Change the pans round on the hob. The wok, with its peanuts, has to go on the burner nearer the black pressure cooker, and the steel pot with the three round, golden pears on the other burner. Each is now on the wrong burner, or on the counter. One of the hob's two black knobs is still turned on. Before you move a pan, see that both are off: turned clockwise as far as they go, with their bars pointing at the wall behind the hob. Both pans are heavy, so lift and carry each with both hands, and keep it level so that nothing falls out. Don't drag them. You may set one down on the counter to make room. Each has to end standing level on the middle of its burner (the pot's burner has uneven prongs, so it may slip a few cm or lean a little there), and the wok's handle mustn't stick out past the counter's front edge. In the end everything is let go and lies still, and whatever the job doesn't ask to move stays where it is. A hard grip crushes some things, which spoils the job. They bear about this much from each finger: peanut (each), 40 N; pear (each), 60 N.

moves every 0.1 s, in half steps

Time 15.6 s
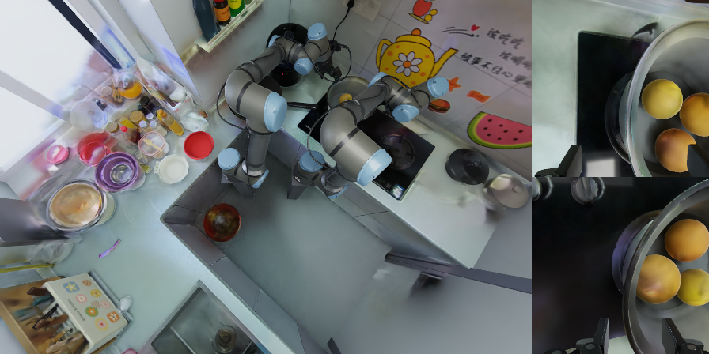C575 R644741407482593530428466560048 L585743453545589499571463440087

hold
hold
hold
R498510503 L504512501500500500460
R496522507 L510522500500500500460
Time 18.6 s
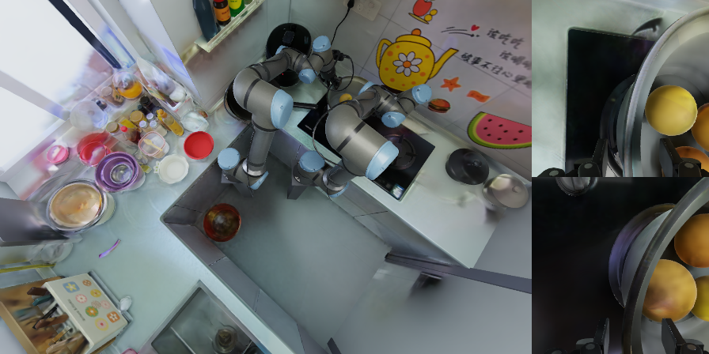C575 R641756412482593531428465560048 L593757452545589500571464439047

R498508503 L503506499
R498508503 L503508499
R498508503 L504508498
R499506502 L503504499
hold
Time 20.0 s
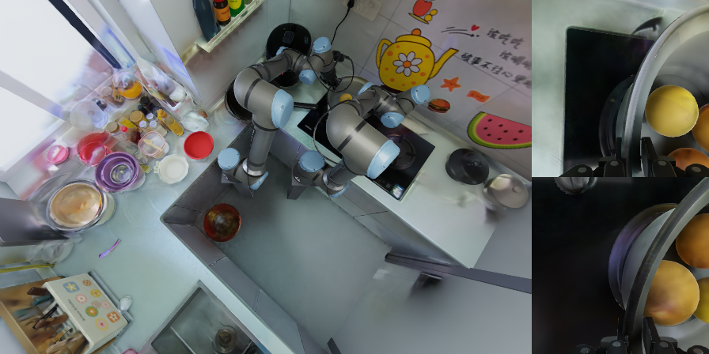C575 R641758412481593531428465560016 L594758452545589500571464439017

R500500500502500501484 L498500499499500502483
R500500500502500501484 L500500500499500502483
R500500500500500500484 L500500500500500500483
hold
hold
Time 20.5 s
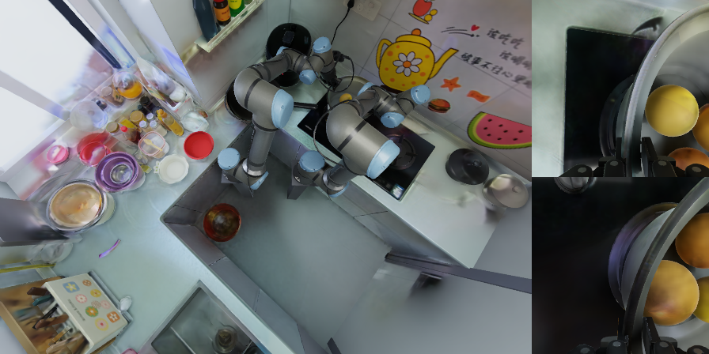C575 R641757412482593532428465560016 L594758452545589500571464439017

hold
hold
R498488499 L498490499
R498478499 L498478499
R500452500 L500452500
R502430504 L502428504
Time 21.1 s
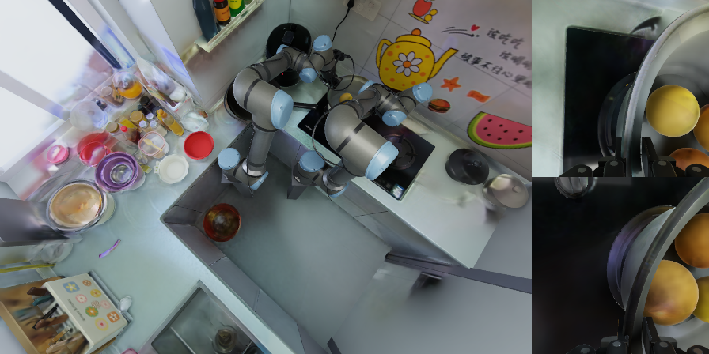C575 R641753412481593531428466560016 L593754452545589499571464439017

R502414504 L502410504
R501412503 L501408503
R501440503 L501436503
R501472503 L500468500
R499496502 L500492500
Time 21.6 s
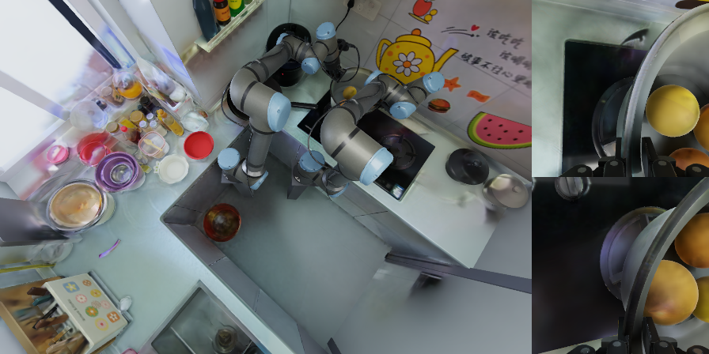C575 R641741412481593531428466560016 L593741452545589499571464439017

R499496502 L500492500
R499496502 L501492503
R502496501 L502492501
R502496501 L502492501
R502496501 L502492501
R513482492 L513478492
R528470480 L527466482
R545454470 L545450470
R551450464 L551444464
R557442459 L557436459
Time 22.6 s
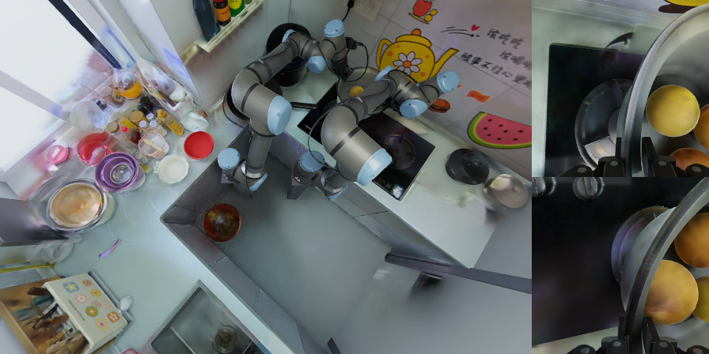C575 R648733406481593531428465560016 L601734446545589499571464439017

R560440454 L561434457
R549454463 L550450466
R536472476 L536468476
R524486482 L524482482
R526484484 L526480484
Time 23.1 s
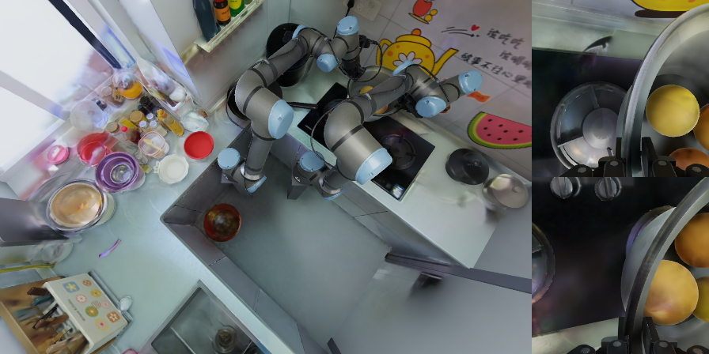C575 R658725399481593531428465560016 L610726439545589500571464439017

R525484481 L526480484500500500490
R524484482 L526480484
R520488485 L520484485
R522494486 L520492485
R523500484 L523498484
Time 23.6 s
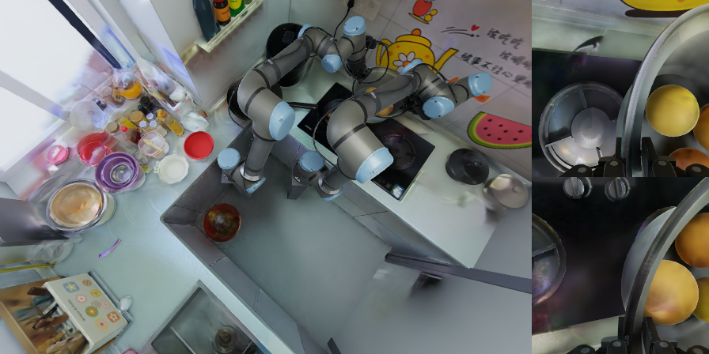C575 R662724396481593531428465560016 L615724436544590499571464439017

R528504480 L527500482
R527504482 L527500482
R528504480 L527500482
R528502480 L528500483
R526504479 L527502482
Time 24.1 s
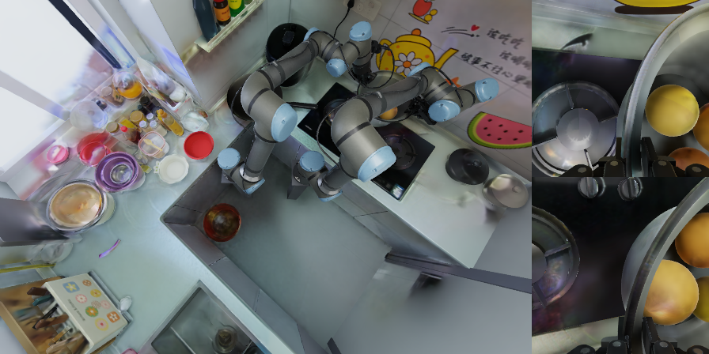C575 R668725391481593531428465560016 L621726431544590499571464439017

R525504481 L526502484
R518502488 L520500489
R518502488 L520500489
R520504485 L521500487
R526506479 L527504482
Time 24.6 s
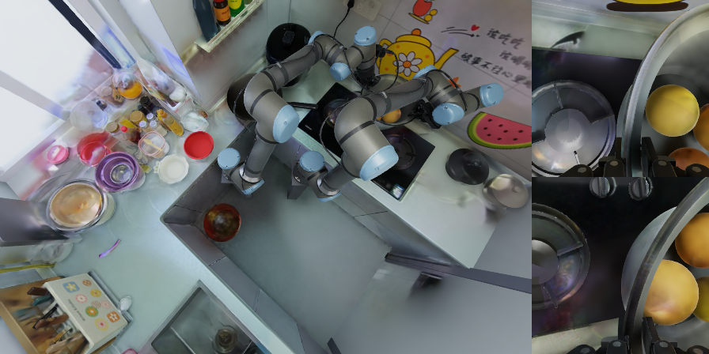C575 R673727388481593531428465560016 L625727427544590499571464439017

R527506482 L528504483
R527506482 L526504484
R525506481502500501490 L526504484
R525506481 L527504482
R525508481 L527504485
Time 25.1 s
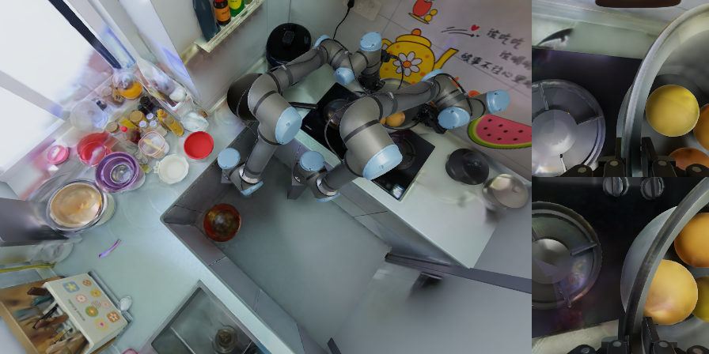C575 R679729383480593531428465560016 L631730423544590499571464439017

R518504488 L518500491
R519504486 L520500489
R520504485 L521500487
R526508479 L527504482
R525508481 L526504484
